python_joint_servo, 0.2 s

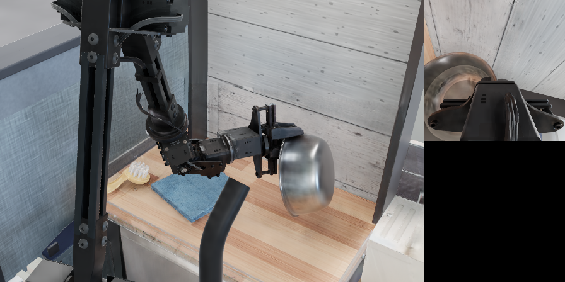R joints 19 19 46 -126 73 56, 360 -7 124, 84 -54 -2, 15 21 97, 8. Camera -194 -283 522, 67 50 -55, 60 -80 0
arm.servo_j([0.327, 0.331, 0.798, -2.196, 1.277, 0.984])
arm.gripper.move(0.008)

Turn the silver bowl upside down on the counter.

arm.servo_j([0.313, 0.371, 0.832, -2.308, 1.315, 0.895])
arm.gripper.move(0.000)
